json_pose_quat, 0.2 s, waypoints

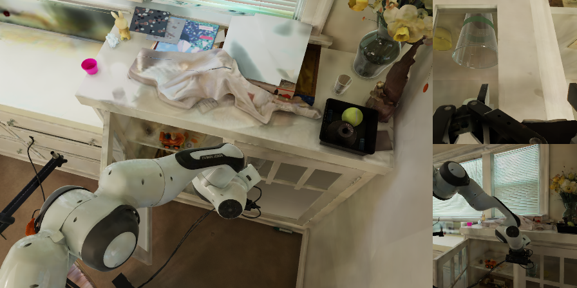R 769 81 -187, 60 40 -70, -54 84 2, 88. Camera 385 -172 887, 32 31 -89, 69 -72 0
{"arm": {"position": [0.769, 0.081, -0.187], "rotation": [0.372, -0.255, 0.885, 0.116], "gripper": 0.088}}

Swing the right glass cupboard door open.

{"arm": {"position": [0.784, 0.085, -0.199], "rotation": [0.365, -0.255, 0.889, 0.109]}}
